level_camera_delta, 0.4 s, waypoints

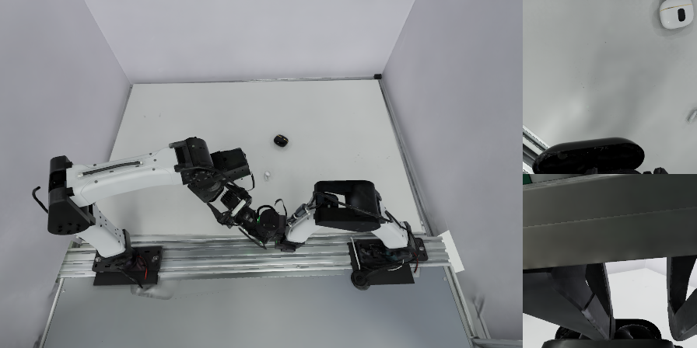R -138 708 334, -78 -15 60, 62 -13 77, 68. L -144 683 357, -8 92 39, 68 -24 70, 33. Camera 876, -1 87 49, 100 2 0

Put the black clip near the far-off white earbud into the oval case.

R547495513490496504489 L492481496493499500499
